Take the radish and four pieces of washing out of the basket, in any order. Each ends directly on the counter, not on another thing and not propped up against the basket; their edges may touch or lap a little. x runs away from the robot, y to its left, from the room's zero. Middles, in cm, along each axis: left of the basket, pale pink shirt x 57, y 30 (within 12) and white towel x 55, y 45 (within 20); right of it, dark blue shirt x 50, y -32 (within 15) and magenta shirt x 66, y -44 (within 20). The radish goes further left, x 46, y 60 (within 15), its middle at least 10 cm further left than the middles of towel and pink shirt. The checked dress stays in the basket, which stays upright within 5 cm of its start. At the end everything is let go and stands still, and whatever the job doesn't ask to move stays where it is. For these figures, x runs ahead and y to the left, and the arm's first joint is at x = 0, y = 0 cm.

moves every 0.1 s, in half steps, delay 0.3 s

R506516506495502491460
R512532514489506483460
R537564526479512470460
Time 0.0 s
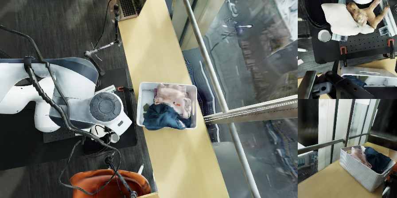C578 R454667267476597505496494600089e352592273

R552588533472516461461
R581602532469516460471
R600608526469516464482
R621602514474514473492
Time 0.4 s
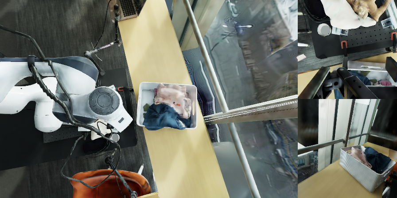C578 R458673270485599501498499600059e351592274

R639596505480512484500
R656588495486508494500
R670584490489508501500
R681576486492506507500
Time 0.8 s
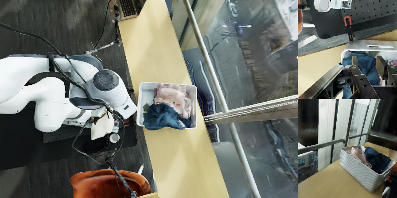C578 R475689275505599487507513599035e359590277

R690572486493506508500
R695568481496508509500
R698566480498508508500
R684556476500508504500
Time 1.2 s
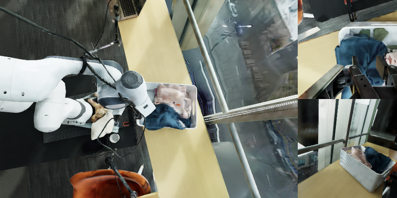C578 R493698274505599484509516598035e381585279

R671550471502510504500
R635536473503508501500
R606524477503508501500
R567512485
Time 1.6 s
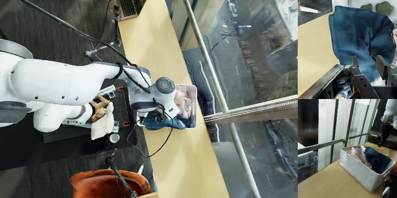C578 R521708272502599484511516598035e411589278

R539502493
R519496497
R508492498
R503492496
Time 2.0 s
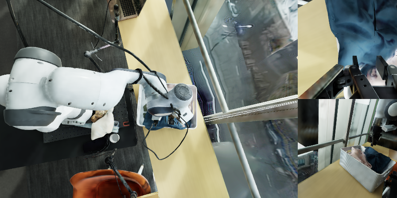C578 R533712269502599484514515598035e424594277

R501494497
R501496497
hold
hold
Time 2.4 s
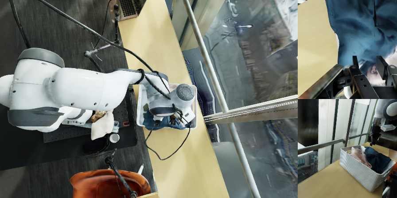C578 R534711269502599485514515598035e425595277

hold
hold
hold
hold
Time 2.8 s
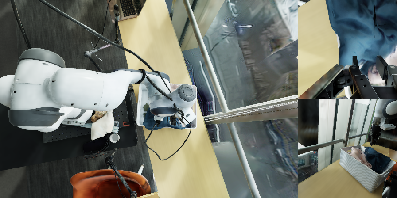C578 R534711269501599485515515598035e425595277

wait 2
R498520508503496501500
R495542516508496502500
R494576519508496502500
R495604521509496500500
R500604516505496497500
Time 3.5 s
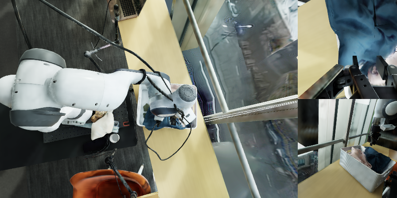C578 R534713269500599486515514598035e427596277

R501594511504496495500
R499570507502498495500
R497550504502498495500
R498528501501498493465
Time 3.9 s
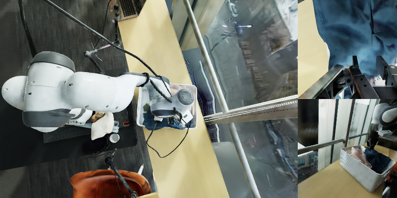C578 R532727272497599489513511598035e432599277

R496520502499498494465
R496518502500498496468
R496520505500498496479
R496520505500498496489
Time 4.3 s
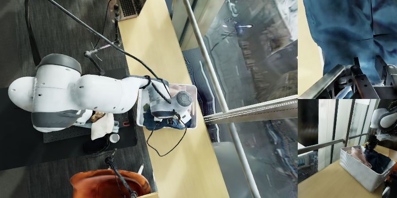C578 R533731271498599490513511599021e434601276

R496520505500498496491
R495516503500498496491
R495512503499498498491
R496508500
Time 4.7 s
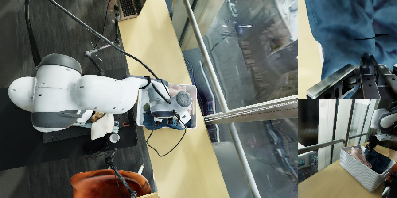C578 R533731272498599490513510599009e434601276

R497504499
hold
hold
hold
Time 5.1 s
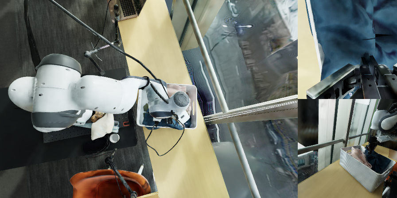C578 R532733272500599490512510599009e434601276

hold
hold
hold
R498476501
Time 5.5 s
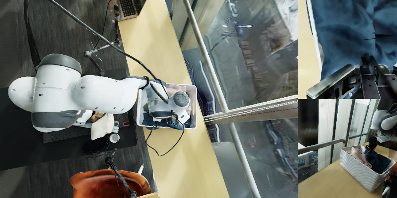C578 R532733272500599490512510599009e434601276

R501452502
R502404504
R505360504502500504491
R513320507505498509491
R520292512509496513491
R533284503518492517491
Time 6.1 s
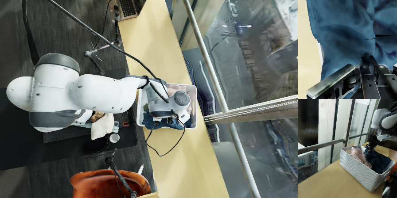C578 R533727272499599489512511599009e432599277

R545286491528488522491
R542320443541486517491
R537354400551484511491
R527402360555484500491
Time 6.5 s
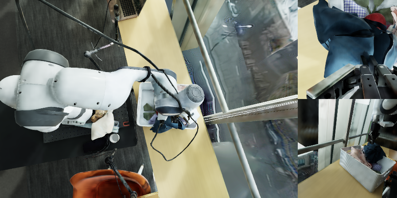C578 R535701272491599492510509599009e428597275

R517434338555484493491
R507468337550482487491
R502488344547482482491
R500516361539480479491
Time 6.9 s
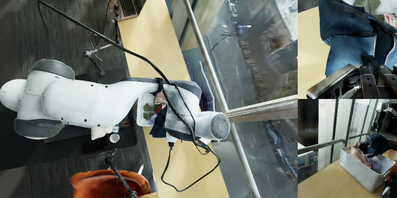C578 R537686256487599511506490599009e430599269

R501538372533480477491
R503564387524480478491
R510582397515480478491
R518600411502482478491
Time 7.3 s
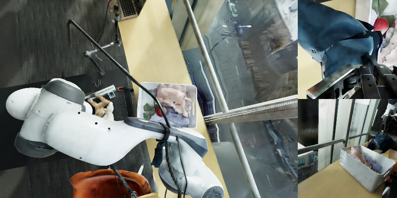C578 R533693227493595532498468595009e433604256

R522612422492482477491
R522618445489484479491
R518622461486486483491
R513606477491490487491
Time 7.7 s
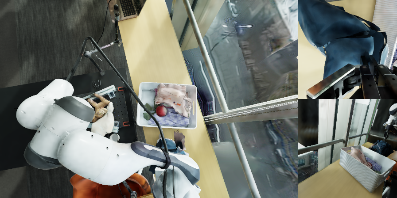C578 R531710212495594535490465593009e437610248

R513590486493492490491
R515568490495494491491
R519554492498494492491
R519538492498494492491
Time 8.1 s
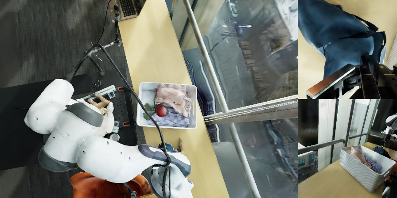C578 R531736207498595530484470594009e442618245

R520530491500496491491
R521518493500496491527
R520504494500496491527
R522494495500496491525
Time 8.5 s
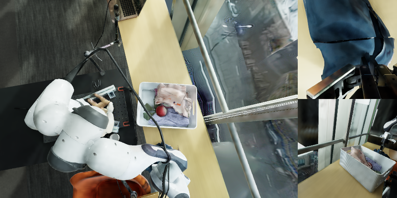C578 R531746207498596529483471594009e444622244

R524486494500496491515
R524486494500498491505
R522484495500498491500
R520484496501498493500
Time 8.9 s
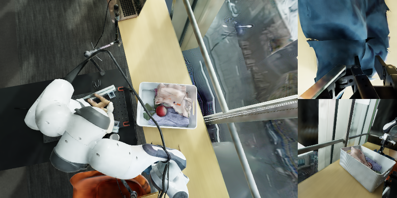C578 R531749207498596529483471594035e445623243

R516486496
R512486496
R507490496
R502494499
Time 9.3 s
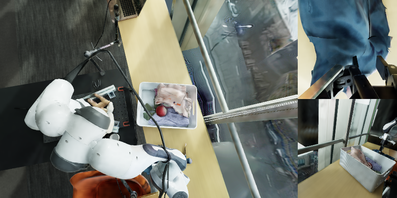C578 R532748206500596528481472594035e445623243

hold
R496500500
R496500502
R496500502
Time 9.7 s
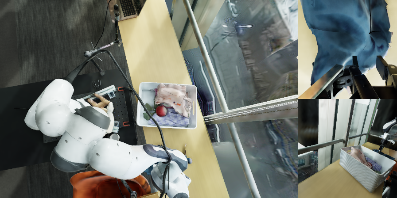C578 R534747206502596528481473594035e445623243

R496500502
R496500502
R496498502
hold
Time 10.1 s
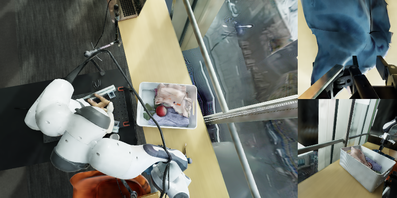C578 R534747206502596528481473594035e445623244

hold
R499474503
R500450504503502501500
R503404514508504502500
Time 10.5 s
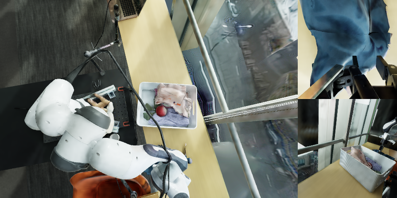C578 R533747206501596529481472594035e445623244

R503364523511506503500
R504332537514510504500
R503318544514514506500
R503318555516516509500
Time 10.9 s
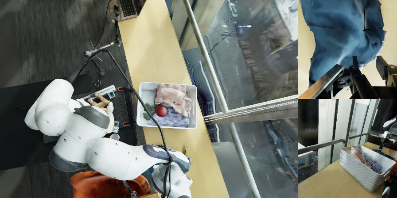C578 R535738208500595532481469593035e444621244

R505324563515516510500
R509336579512518514500
R513348591509518516500
R516372614501520518500
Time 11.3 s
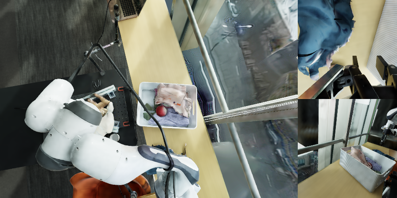C578 R536714213499592539485461591035e440614247

R520390630492522518500
R520432651479524520500
R517464661469524523500
R510506663460524524500
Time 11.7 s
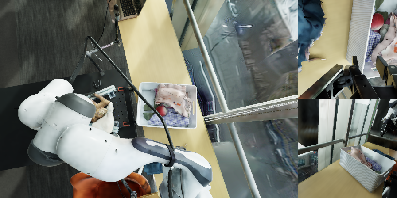C578 R539689230495590543495456590035e437609254

R510536658457524521500
R509564647456528510500
R506582638458530502500
R497590633459530492500
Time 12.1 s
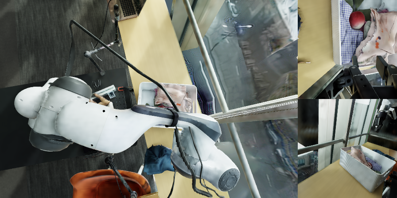C578 R543684254489594534507467594035e437605263

R489590631461530487500
R480580620465528482500
R476570608469526480500
R474550578475520484500
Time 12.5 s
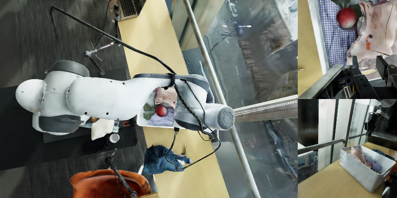C578 R547698281490598515521488597035e438604276

R476536552481516485500
R482516521487510489500
R487504500492506489500
R490496490495504491500
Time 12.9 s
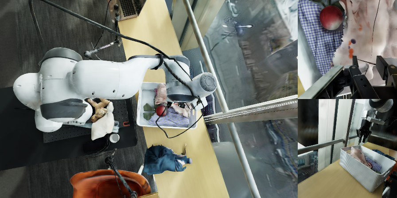C578 R546709298496600503530498595035e436603283

R490494490495504491500
R490494490494504494500
R491496491494502494500
R490498494495502496500
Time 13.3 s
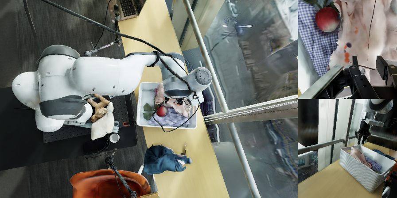C578 R545710299497600502532499595035e435602284

R490500499
R494500501
hold
hold
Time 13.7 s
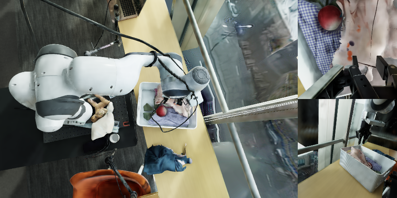C578 R545709298500600500533500594035e434601284

hold
R504502500
hold
R503502501
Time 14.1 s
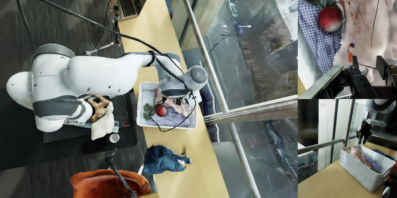C578 R544709298500600500533500594035e433600283

R503502501
R503502501
R503502501
hold
R504526507500506500500
R502550512500512500500
R501586515500514500500
R501614518500514500500
R500610513500510500500
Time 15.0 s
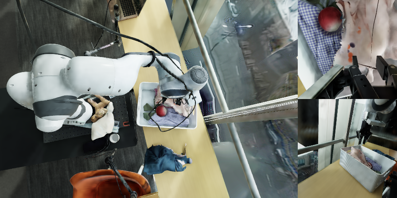C578 R544710298500600500535500594035e434601284

R500596509500506500500
R497570504
R496550500
R496526500499502498465
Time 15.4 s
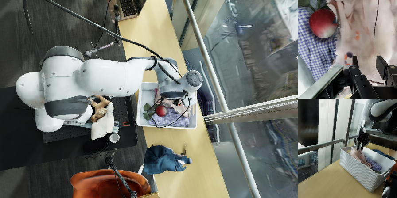C578 R544724300500600500540500592035e438604284

R497512499499502498465
R497504499500502500468
R497502499498502501479
R496504500498502501489
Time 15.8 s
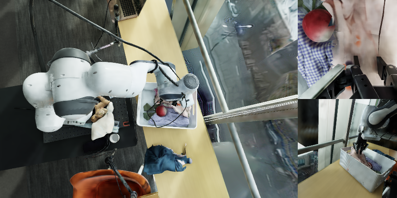C578 R543732300500600500541499591021e441607285

R496504500498502501491
R496504497498500501491
R496504497498500501491
R496504497
